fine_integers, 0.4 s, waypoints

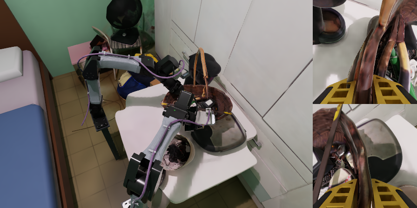R 424 -99 224, 74 -12 -66, -45 -82 -35, 13. L 439 106 215, 62 -35 -70, -7 -92 40, 15. Camera 43 -401 959, 26 53 -81, 90 -44 0
42441,-9877,22391,-26069,8710,-12173,1340,43905,10550,21501,25743,926,9104,1487

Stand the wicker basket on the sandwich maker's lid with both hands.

47666,-16342,19136,-26111,9935,-12532,0,51409,3147,18400,25180,-639,8622,0
